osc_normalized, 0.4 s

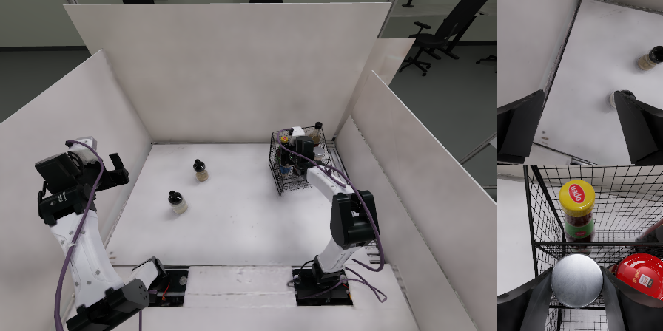R 484 -219 180, 86 18 -47, 20 -98 0, 58. L 258 426 338, 86 24 -46, 27 -96 0, 92. Camera -126 -36 850, 63 0 -77, -1 -100 -1

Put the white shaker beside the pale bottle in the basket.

[0.000, 0.000, 0.000, -0.007, -0.002, 0.000, -0.58, 0.000, 0.000, 0.000, 0.000, 0.000, 0.000, -1.00]
